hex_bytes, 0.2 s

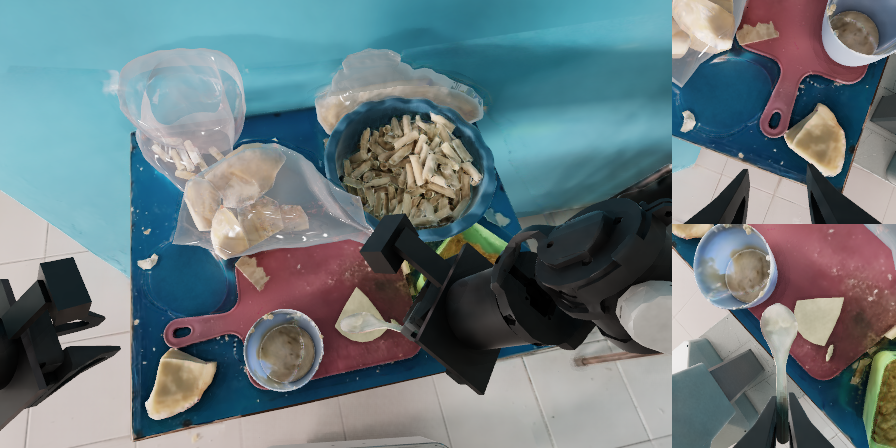R 88 404 67, -36 93 2, 52 19 83, 8. L -228 427 60, 41 87 27, 55 1 -84, 35. Camera 581, 3 91 40, 100 -3 0

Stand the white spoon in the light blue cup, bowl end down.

88A76887385D7D48CBF8D800800800800800800988
